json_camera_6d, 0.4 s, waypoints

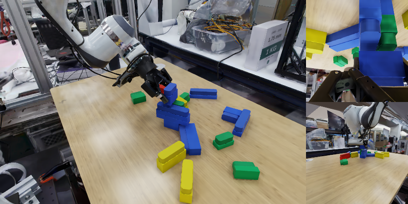R 61 -21 692, 65 76 7, 51 -50 70, 63. Camera 494, -6 -83 -55
{"arm": {"position": [0.061, -0.021, 0.692], "rotation": [-0.565, 0.421, 0.710, 0.510, -0.498, 0.701], "gripper": 0.063}}

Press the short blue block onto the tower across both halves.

{"arm": {"position": [0.064, -0.009, 0.700], "rotation": [-0.558, 0.425, 0.712, 0.510, -0.502, 0.699], "gripper": 0.049}}
